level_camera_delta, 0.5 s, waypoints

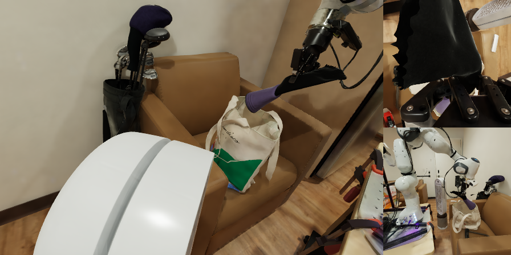R 380 233 626, -29 89 -35, -85 -41 -34, 31. Camera 486, 5 59 80, 100 -9 0

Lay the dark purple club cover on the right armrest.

R576495564540496511484
